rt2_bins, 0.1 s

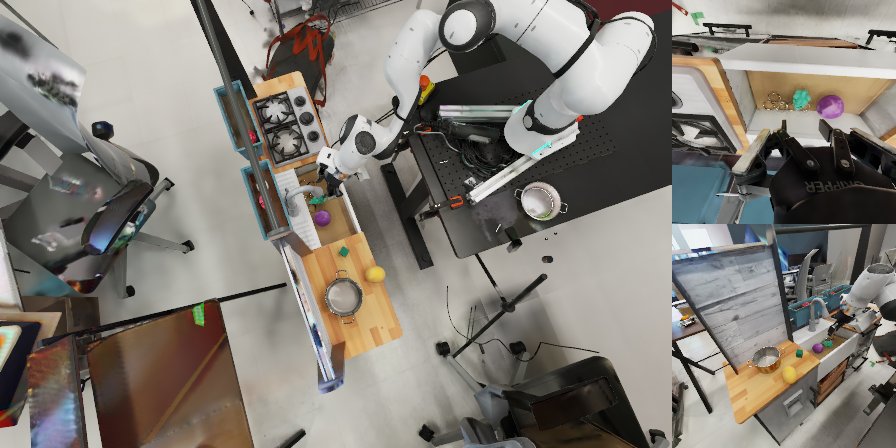R 667 -74 21, 41 0 -91, -11 99 -5, 60. Camera 733 306 1244, -6 -19 -98, -96 29 0

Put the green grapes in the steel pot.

0 128 129 127 130 129 124 83
